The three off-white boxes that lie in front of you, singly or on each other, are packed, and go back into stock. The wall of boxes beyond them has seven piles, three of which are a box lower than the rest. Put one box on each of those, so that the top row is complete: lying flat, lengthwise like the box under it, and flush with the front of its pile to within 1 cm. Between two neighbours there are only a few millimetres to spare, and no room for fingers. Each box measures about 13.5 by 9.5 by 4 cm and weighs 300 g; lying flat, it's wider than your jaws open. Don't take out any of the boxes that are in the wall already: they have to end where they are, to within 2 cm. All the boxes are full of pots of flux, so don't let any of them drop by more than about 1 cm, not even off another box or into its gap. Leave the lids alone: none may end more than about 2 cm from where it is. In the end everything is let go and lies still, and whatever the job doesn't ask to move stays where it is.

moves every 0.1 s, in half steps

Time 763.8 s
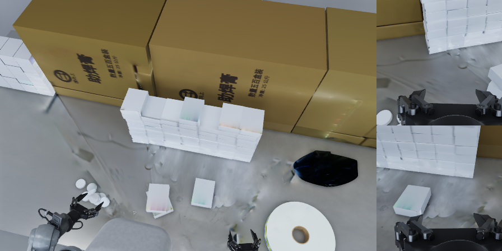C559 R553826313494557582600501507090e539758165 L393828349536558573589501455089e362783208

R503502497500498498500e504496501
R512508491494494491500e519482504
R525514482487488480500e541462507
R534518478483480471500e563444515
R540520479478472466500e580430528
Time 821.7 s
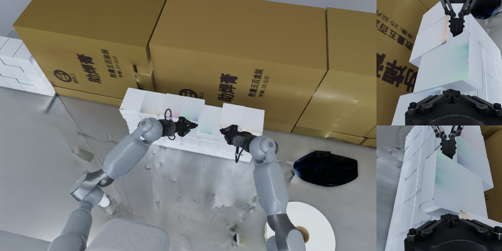C559 R535804424455564562512435575002e580772287 L511805429572555542493566425001e397788340

R444482496503488505500 L544488460499512496500
R444482496503490505500 L544488460499512494500
R444482496503490505500 L543488462501512494500
R444482496503490505500 L543486462501510494500
R444482498503490505500 L543486462499510496500
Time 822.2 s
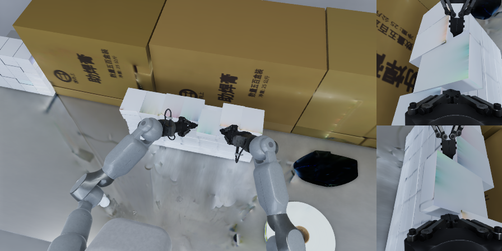C559 R535804424455564562512435575002e580772287 L511805429573555542493566425001e397788340

R444482498503488505500 L544486460499512496500
R456486497503488505500 L534490470501512496500
R471490498503490505500 L524494480501512496500
R484494500503492505500 L514498489499510496500
R496498501503492505500 L504502499499508496500
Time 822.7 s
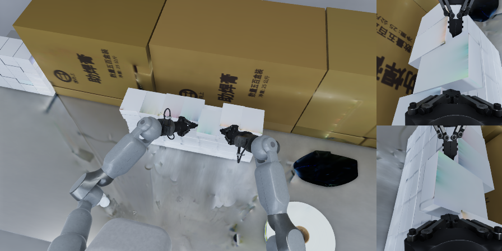C559 R535804424452563561510434575002e580771286 L512805429575554539491566426001e396787340

R501498487501496506500 L493502487499506496500
R507498474 L483500477
R503500450 L479498451
R502502436 L485494430
R499502451 L497494441
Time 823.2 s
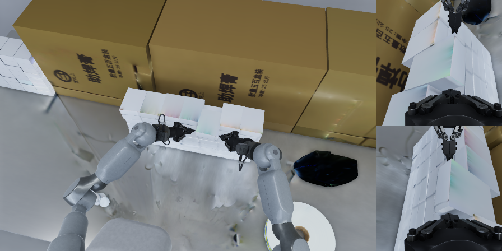C559 R534804414449561561510434575002e584772279 L507806421576554538491565425002e390791336

R491502459 L509492447
R476500458 L514494442
R469500482 L530494461
R470500513 L543494489
R483498536 L535494519
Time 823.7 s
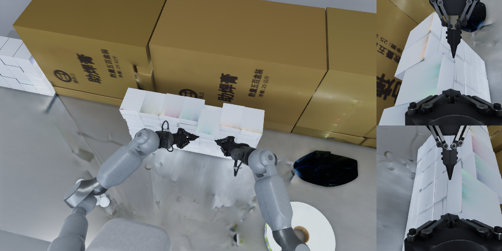C559 R528805411450562561510435575002e585773276 L512805414577553537490566425002e391793335

R496496546 L517500541
R505496532 L503502532
R504494530 L504500528
R507496531 L508500527
R507496531 L508500529
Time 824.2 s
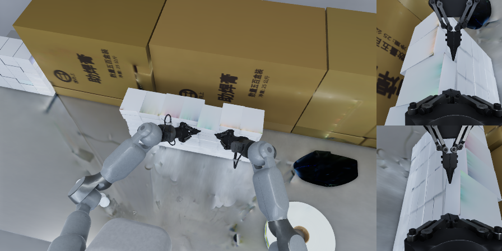C559 R529804419450561561510435575002e581773283 L514805422576553537490566425002e395790338

R502496520 L506500517
R503496516 L505500513
R503496516 L507500513
R504496518 L507500515e503484512
R503496516 L507500513e501484512
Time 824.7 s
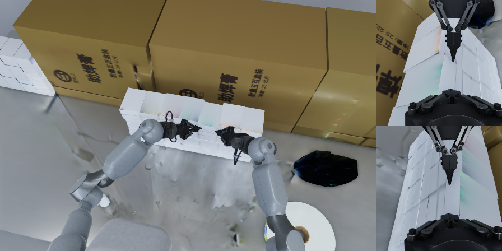C559 R530804422449561561511435575002e580773286 L515805425577553537491566425002e397788340

R503498512 L500500510
R502498510 L500502510
R505498511 L503502512
R505496513 L505500511
R502496508 L505500505
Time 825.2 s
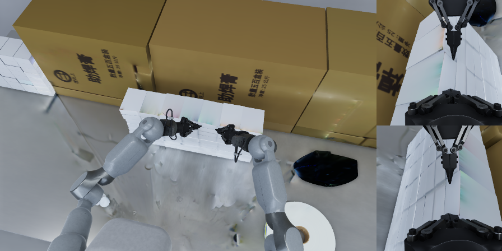C559 R530804425449561561511435575002e579772288 L515805428576553537491566425002e397786341

R501496504
L504500499
L503500497
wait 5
R500500482 L492498481
R502500461 L482498465
R507504437500500498510 L472498447500500500510
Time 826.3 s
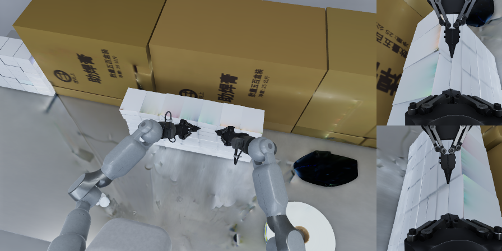C559 R529803422449561561510434575002e580772286 L514806425576553537491566425002e395787340

R510504426500500498510 L467496435500500500510
R509504439500500500508 L475494444502502500507
R511506440500500500533 L475492444502502500532
R510506434500500500531 L471494443500500500531
R511506448500500498522 L478494454500502500521
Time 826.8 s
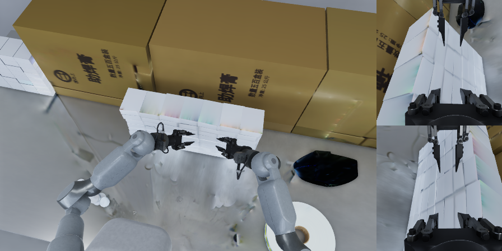C559 R531804405449561561510434574039e587771270 L505806411575554538491566425039e383792333

R511506455498502498537 L483494459502502498536
R507502458498502500532 L480494463502500498532
R507502459500500500522 L480498465500500500522
R507504468500500500507 L485494470500502500506
R505504474 L489496478
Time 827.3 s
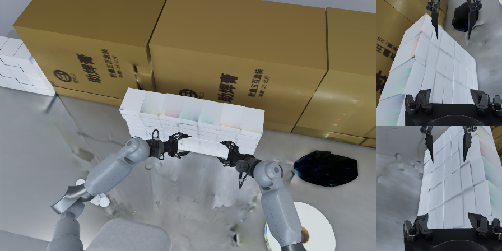C559 R532804397450561561510434575072e591769262 L501806403576553537491566425072e378794329

R504502479500500500517 L490498482500500500517e493512485
R504502481500500500517 L490496484500500500517e497512486
R502502483500500500512 L495496485502500500512
R503502485 L495496487
R501502485 L493498487
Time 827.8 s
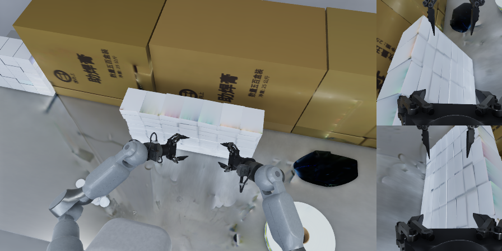C559 R533804393450561561510434574088e592768258 L500806400576553537490566425089e376796326

R502502483 L491496488
R501502487 L492496492
R503502493 L495496495
L498496498
L498496498
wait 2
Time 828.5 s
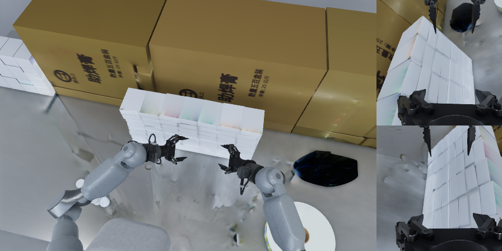C559 R533804391450561561510434574088e592767256 L499805399576553538490566426089e375796325

hold
hold
hold
hold
hold
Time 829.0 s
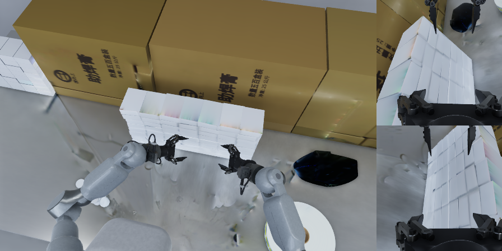C559 R533804391450561561510434574088e592767256 L499805399576553538491566426089e375796325

hold
hold
hold
hold
hold
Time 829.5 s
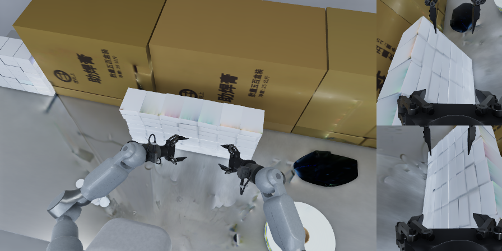C559 R533804391450561561510434574088e592767256 L499805399576553538491566426089e375796325

hold
hold
hold
hold
hold
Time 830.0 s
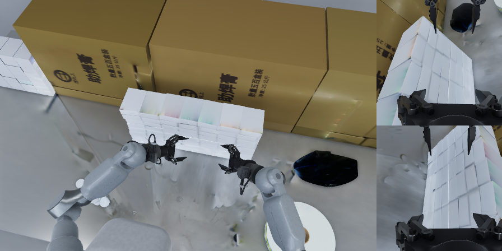C559 R533804391450561561510434574088e592767256 L499805399576553538491566426089e375796325

done
